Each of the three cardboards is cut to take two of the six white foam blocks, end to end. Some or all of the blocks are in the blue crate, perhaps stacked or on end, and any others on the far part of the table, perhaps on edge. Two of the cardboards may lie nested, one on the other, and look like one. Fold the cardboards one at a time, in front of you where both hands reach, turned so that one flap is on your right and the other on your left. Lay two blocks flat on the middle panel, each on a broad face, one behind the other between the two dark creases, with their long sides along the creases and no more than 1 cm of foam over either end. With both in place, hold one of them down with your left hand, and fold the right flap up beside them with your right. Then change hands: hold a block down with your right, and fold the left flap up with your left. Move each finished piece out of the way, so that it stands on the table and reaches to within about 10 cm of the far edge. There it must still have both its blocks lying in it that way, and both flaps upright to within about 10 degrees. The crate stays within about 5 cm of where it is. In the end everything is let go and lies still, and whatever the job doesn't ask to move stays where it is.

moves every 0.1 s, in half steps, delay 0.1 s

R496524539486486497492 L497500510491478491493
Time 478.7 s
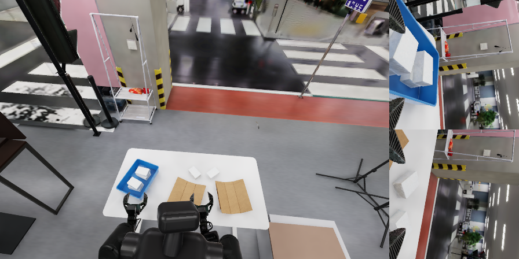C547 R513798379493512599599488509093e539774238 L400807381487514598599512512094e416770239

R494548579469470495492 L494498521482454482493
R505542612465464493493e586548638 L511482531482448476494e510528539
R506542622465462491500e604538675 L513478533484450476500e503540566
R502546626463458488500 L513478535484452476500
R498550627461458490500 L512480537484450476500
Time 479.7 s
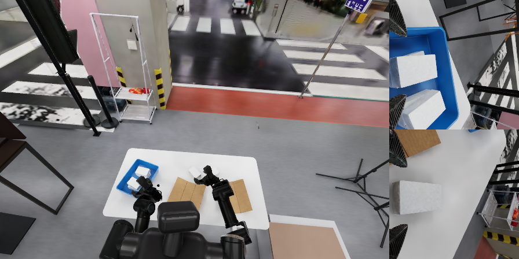C547 R511822420451561562578500562086e559772299 L398807390431560541552501586087e423783278

L498486522500492496500
hold
hold
hold
hold
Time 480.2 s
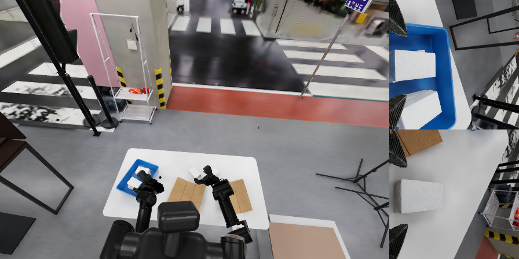C547 R511822420451562561578500563086e558771301 L398805393431561538549500587087e425783287

R484520522
R468542541500498500500
R458552546
R464552544
R477534530
R489520515e498484524
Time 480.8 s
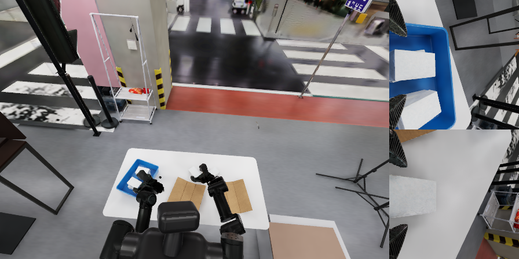C547 R502832430450562561577500563086e552769309 L398805393431561538549500587087e425783287

R499508508500500500460e514486515
R502506504502498498460
R500504502500500498466
R500504500500500500485
R500502500500500500488
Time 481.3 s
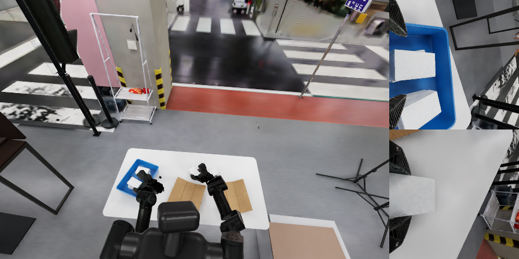C547 R502833431450561561577500563059e552767311 L398805393431561538549500587087e425783287

R500504498500500500488
R500504498500500500488
R500504498
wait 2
R501464488500508500490
R504428476500514500490
R492430457502536502490
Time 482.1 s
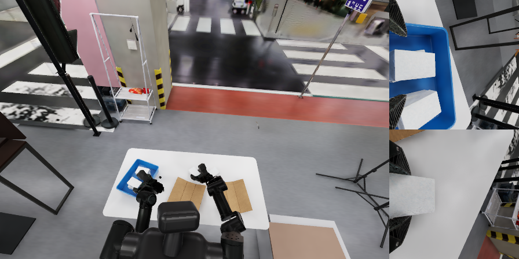C547 R503828428454563563581500559059e550770306 L398805393431561538549500587087e425783287

R484460439502556502490
R462488417501560506490e420556399
R468492421501562506490e408542407
R474494422500562504490
R470496421498562504490
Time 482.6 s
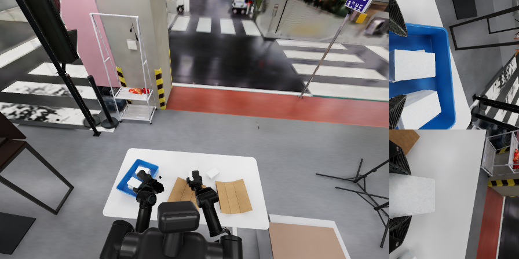C547 R500822412495561579600499507059e538779289 L398805393431561538549500587087e425783287

R472498422500562502490
R468496423500562500490
R471504449498532502490
R479502488
R502498504
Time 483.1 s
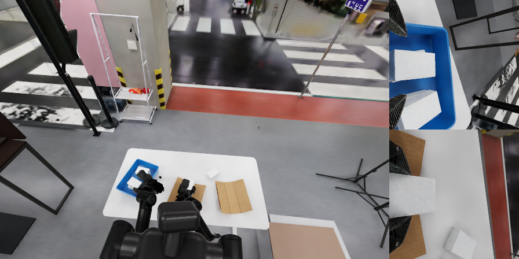C547 R495822398524562575595500469059e532780283 L398805393431561538549500587087e425783287

R500496504
R500496504
R500496504
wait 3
R502524500
R502548500
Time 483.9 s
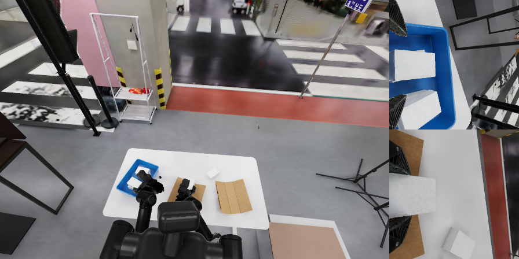C547 R495823399524561575595501469059e533780284 L398805393431561538549500587087e425783287

R504556496
R501550494e524496520
R500528496500500498515e533496527
R504510502502500496515
R496500500500500498512
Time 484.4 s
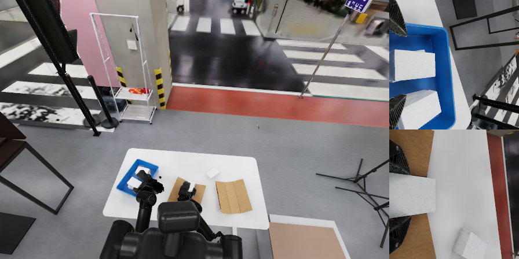C547 R495832399524561575595500469068e536780286 L398805393431561538549500587087e425783287

R498502498498500500505e507498507
Re507498507
hold
hold
hold
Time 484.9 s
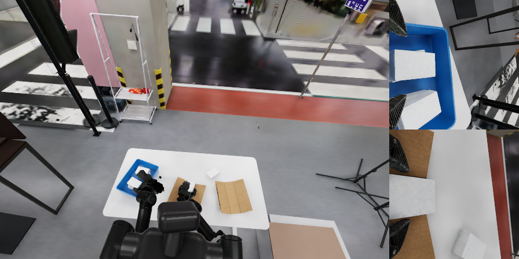C547 R495832399525562575595500469073e537780287 L398805393431561538549500587087e425783287

hold
hold
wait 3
R501458490502498498500 L498532502
R500418480 L494562505
R525420467504470498460 L475574511
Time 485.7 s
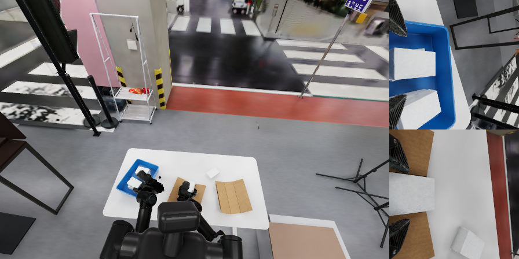C547 R496825396525562575595498469073e545778285 L397810394431561539548499588087e423783288

R560448458505446493460e674472467 L456566518e453498513
R600474450507440485460e707444459 L442550522e444496520
R586476451509438487460 L448540525
R585484449507438487465 L470528517
R590484451507438487477 L479516508
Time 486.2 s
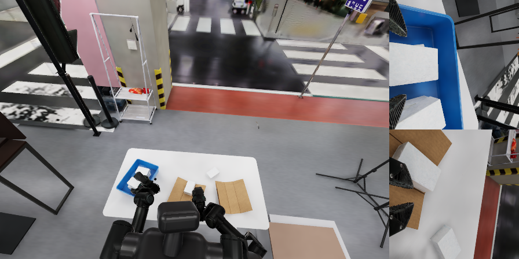C547 R513818385487558581597491522007e581763277 L387822399431562538549500587087e416782290

R592484451507438485493 L490506503500498500460e475496509
R593488449505438485500 L494504503500498500460e473496507
R588490451505442487500 L498500502500500502464
R588496457505446485500 L502502500500502502480
R556502474501470490500 L500502500500502502487
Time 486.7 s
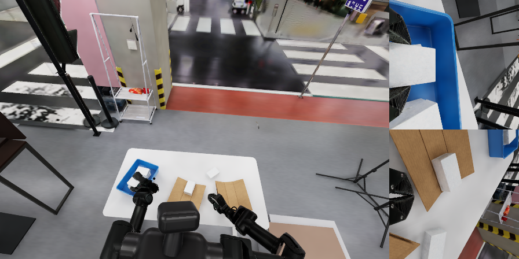C547 R533814373450556566569480569000e606733270 L386823399431562538548500588060e413782291

R527504493500492496500 L500502500500500502487
R498500496 L500500500500500500487
L500502500e492498501
hold
hold
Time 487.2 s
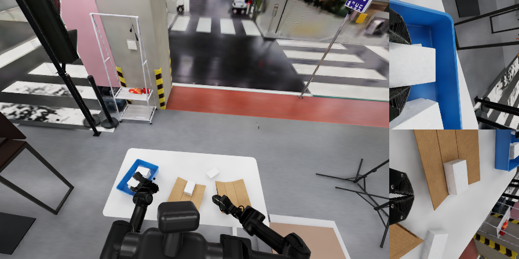C547 R537815372449557564567479571000e608728270 L386823400431561538548500588060e412782291

hold
hold
L510466495
L517432492500504500490
L563428488502524500490
L600444474502540500490
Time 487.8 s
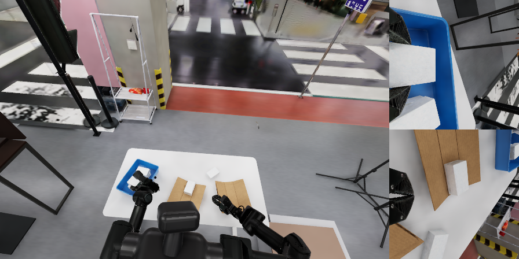C547 R537815372449557564567479572000e608728270 L391813398433561542553500585060e411781289

L627468463500548500490
L627474461500550500490
L633484463500552500490
L633486461500552500490e493496452
L635494461500552500490e498498458
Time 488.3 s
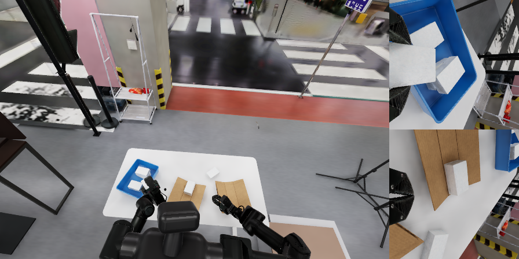C547 R537815372449557564567479572000e608728270 L423807390457561566584501554060e405781278

L633498459500550498490
L633504459500550498490
L631508459500550500490
L631522459498552500490
L629532461498552500490
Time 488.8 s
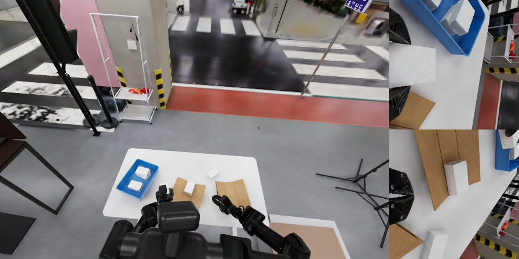C547 R537815372449557564567479572000e608728270 L459810379494562579600500508060e402780274

L621544464500552500490
L619556464500552500490
L603554468500544502490e496500519
L590546471500538502490e504502520
L553526483500522500490
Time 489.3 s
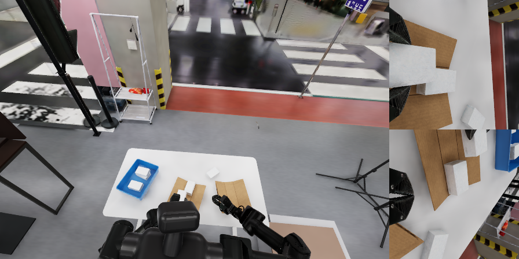C547 R537815372449557564567479572000e608728270 L484821372523561576596500472060e398779278

L514510495500506500490
L498500502
hold
hold
L503522508
L508546515
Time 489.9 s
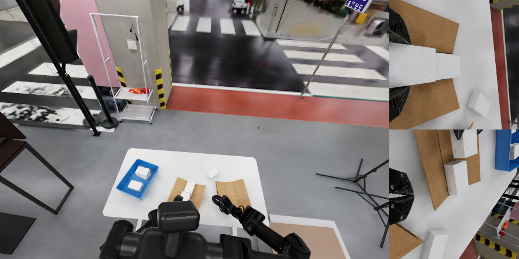C547 R537815372449557564567479572000e608728270 L486823372524561575595500469060e399779279

L507552511
L504544504
L502524502500500500514
L504510500500502500514
L504498500500502500512
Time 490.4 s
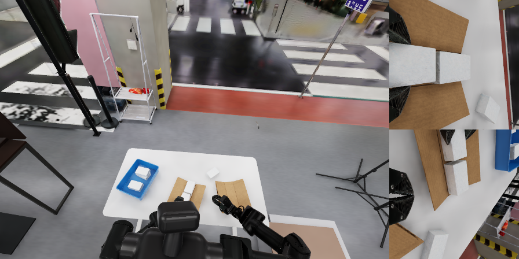C547 R537815372449557564567479572000e608728270 L486832374524561575595500469068e400779279

L502498500500500500506
hold
hold
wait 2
R478520500500492500500 L499456494500502500500
R456540498500484500500 L497414486
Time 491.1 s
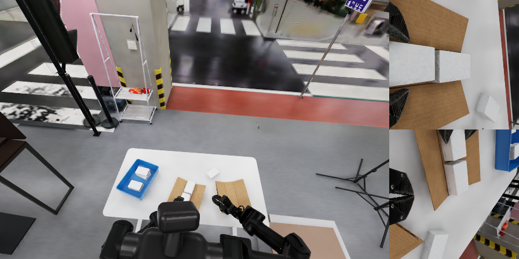C547 R534817372446557562563479574000e606733271 L487827372525562574595500468073e398778285

R440560500500482500500 L508422539498528500460
R436570504500480500500 L521460586494556503460
R451570509498488500500 L502484626501554508460
R470562517 L504504620499548508460
R487536511 L503530568499528506464
